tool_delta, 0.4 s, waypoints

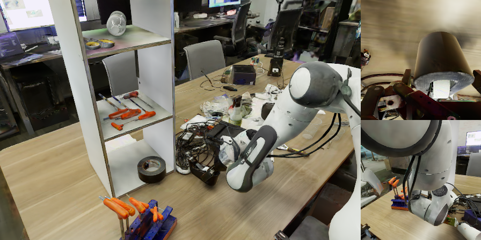R 124 794 809, -37 86 36, -67 2 -74, 78. Camera 836, 0 53 85, 100 0 0

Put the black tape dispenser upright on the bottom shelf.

R499496502501498499461
